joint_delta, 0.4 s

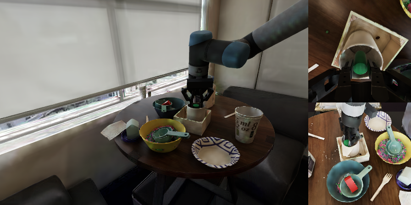R joints -183 -63 96 -131 -99 -131, 658 57 105, 13 -17 -98, 80 61 0, 26. Camera 307 622 393, 69 -62 -38, -69 -72 -7

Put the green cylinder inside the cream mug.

R502502496506495501514
